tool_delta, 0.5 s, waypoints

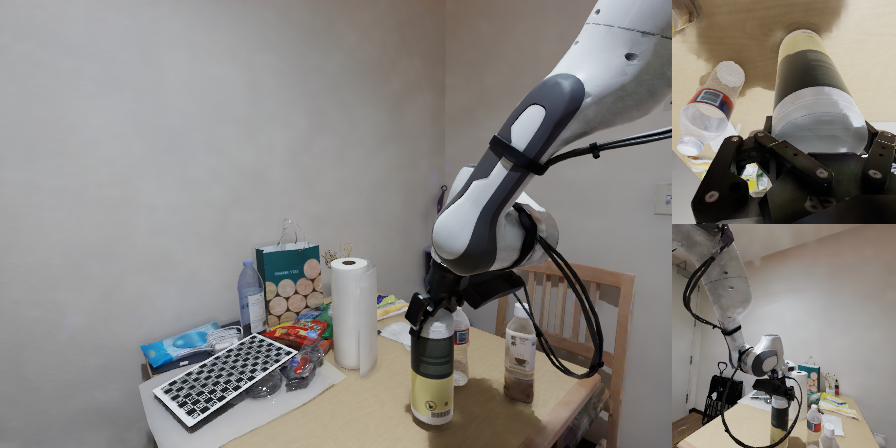R 176 317 628, -19 94 29, -82 1 -57, 86. Camera 515, -1 14 99, 100 4 0

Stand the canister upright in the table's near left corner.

R537669467493501486460
